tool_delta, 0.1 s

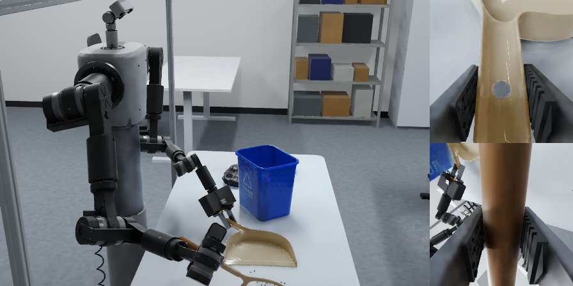R -36 789 1227, -12 59 80, -48 67 -57, 24. L 61 943 1672, 48 76 -43, -68 1 -73, 31. Camera 991, 0 34 94, 100 0 0

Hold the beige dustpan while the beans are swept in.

R500500500500500500476 L500500500500500500494
